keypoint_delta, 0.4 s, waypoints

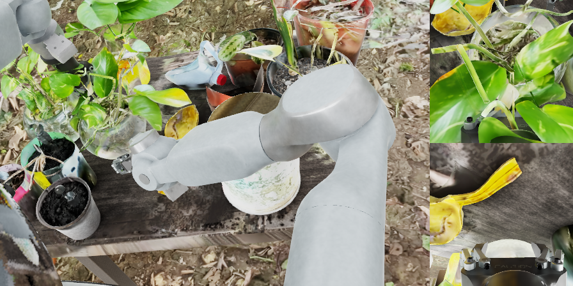R -344 815 598, -48 65 59, -77 0 -63, 77. L -432 763 716, 10 99 1, -68 7 -73, 0. Camera 867, -14 80 59, 99 17 0

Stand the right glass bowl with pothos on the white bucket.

R495480513495490504500491511 L514506493506500495506500494
